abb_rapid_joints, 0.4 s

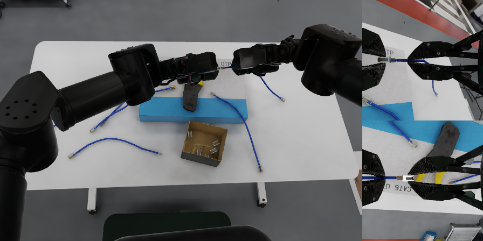R joints -97 -48 113 -83 -23 10 34, 626 -212 171, 42 34 -84, 86 14 48, 4. L joints -78 13 -99 -61 41 8 -14, 626 -149 156, 42 -72 -55, -87 -15 -47, 12. Camera 131 20 862, 40 -7 -92, -2 -100 6
T_ROB_R: MoveAbsJ [-96.8,-48.4,113.4,-82.8,-23.4,9.9,34.3], vmax, fine, tool0;
T_ROB_R: g_MoveTo 4.4;
T_ROB_L: MoveAbsJ [-78.0,12.5,-99.3,-61.3,41.4,7.8,-14.4], vmax, fine, tool0;
T_ROB_L: g_MoveTo 11.7;

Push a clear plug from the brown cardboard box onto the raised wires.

T_ROB_R: MoveAbsJ [-96.8,-48.5,113.4,-82.8,-23.4,9.9,34.3], vmax, fine, tool0;
T_ROB_R: g_MoveTo 0.0;
T_ROB_L: MoveAbsJ [-78.2,10.9,-98.8,-59.7,42.2,8.4,-15.3], vmax, fine, tool0;
T_ROB_L: g_MoveTo 0.0;
